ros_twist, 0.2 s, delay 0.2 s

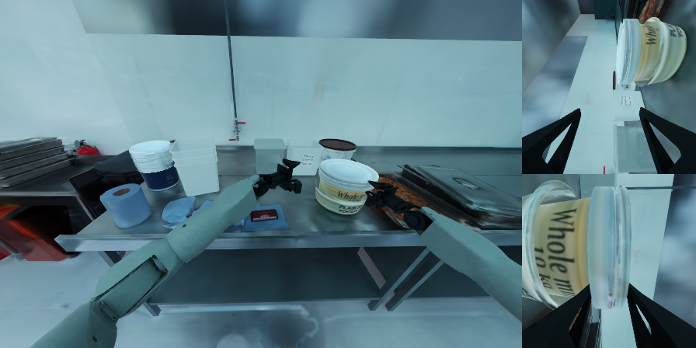R 727 -461 196, 97 24 -1, 1 0 100, 51. L 732 -107 271, 55 -84 0, 0 1 -100, 88. Base. Camera 149 60 583, 87 -1 -48, 0 -100 1

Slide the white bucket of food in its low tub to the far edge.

right_twist: {linear: {x: 0.021, y: -0.004, z: -0.002}, angular: {x: 0.00, y: 0.00, z: -0.04}}
right_gripper: {position: 0.009}
left_twist: {linear: {x: -0.007, y: -0.016, z: 0.003}, angular: {x: -0.01, y: 0.00, z: -0.02}}
left_gripper: {position: 0.090}
cmd_vel: {linear: {x: -0.001, y: 0.000}, angular: {z: 0.02}}
